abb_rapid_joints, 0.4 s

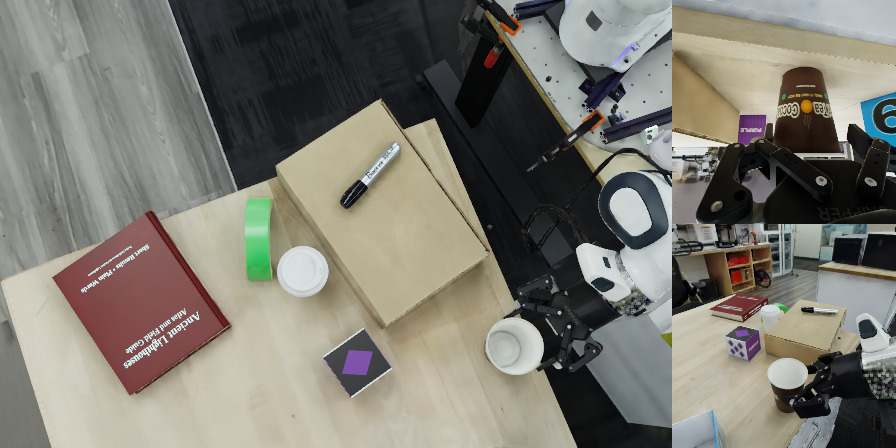R joints -60 -53 108 -138 -9 186 79, 480 402 79, 79 1 -61, -1 100 0, 88. Camera 770 309 1350, -11 -18 -98, -85 52 0
MoveAbsJ [-60.0,-52.9,108.0,-138.3,-9.1,186.0,79.4], vmax, fine, tool0;
g_MoveTo 88.1;

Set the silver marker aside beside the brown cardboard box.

MoveAbsJ [-43.6,-34.9,90.2,-150.9,-13.1,182.1,66.9], vmax, fine, tool0;
g_MoveTo 48.3;
